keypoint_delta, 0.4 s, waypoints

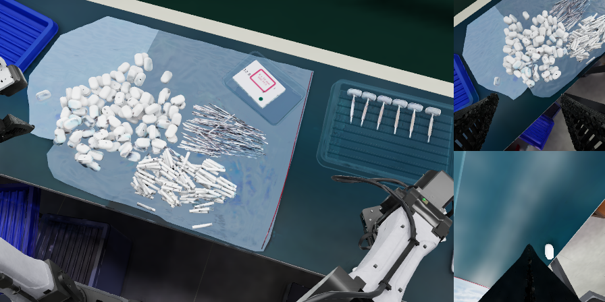R 294 831 131, 13 99 1, 19 -1 -98, 0. L -395 721 361, 46 85 26, 51 -1 -86, 93. Camera 890, 0 93 36, 100 0 0

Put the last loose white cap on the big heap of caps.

R474514448484501542513499462 L500500500502500496498500504
